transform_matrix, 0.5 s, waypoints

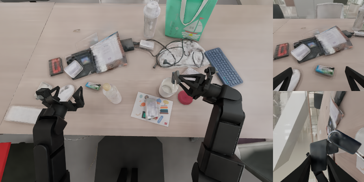R 477 -236 219, 48 87 -13, -12 -9 -99, 30. L 444 234 180, 94 0 -35, 0 -100 1, 99. Camera 304 -64 625, 29 1 -96, 1 -100 -1
right matrix: 0.870 -0.118 0.480 0.477 -0.490 -0.085 0.868 -0.236 -0.061 -0.989 -0.132 0.219; gripper: 0.030
left matrix: 0.351 -0.001 0.936 0.444 0.009 -1.000 -0.004 0.234 0.936 0.009 -0.351 0.180; gripper: 0.099

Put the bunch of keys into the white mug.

right matrix: 0.866 -0.123 0.485 0.477 -0.496 -0.081 0.865 -0.237 -0.067 -0.989 -0.131 0.165; gripper: 0.020
left matrix: 0.351 0.000 0.936 0.444 0.009 -1.000 -0.004 0.234 0.936 0.010 -0.351 0.180
